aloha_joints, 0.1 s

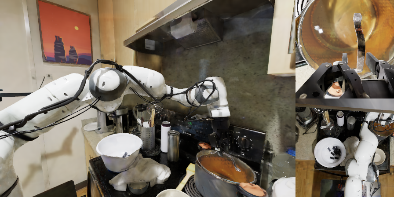R joints 1 55 -37 -56 17 107 82, 719 -297 187, -9 -18 -98, 94 -34 -2, 34. Camera 134 -459 502, 64 76 -13, 76 -65 -1
[0.015, 0.961, -0.640, -0.985, 0.295, 1.863, 1.437, 0.42]

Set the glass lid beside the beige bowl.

[0.023, 0.974, -0.639, -0.999, 0.290, 1.906, 1.423, 0.43]
